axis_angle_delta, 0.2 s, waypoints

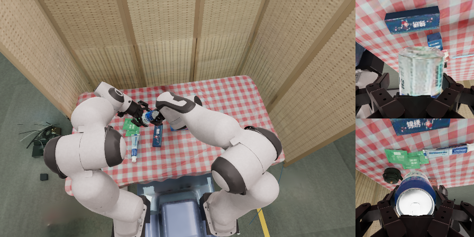R 456 105 247, 21 69 -70, -96 28 -2, 64. L 455 136 217, -17 -69 -70, 97 -25 0, 85. Camera -96 -2 1202, 49 -3 -87, -4 -100 1

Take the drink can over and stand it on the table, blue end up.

right position: -0.4 -0.2 -0.3; rotation: -0.52 0.76 -0.38 0.5; gripper: 2.4
left position: 0.7 2.5 2.4; rotation: 0.14 -0.32 -0.94 0.6; gripper: 8.5
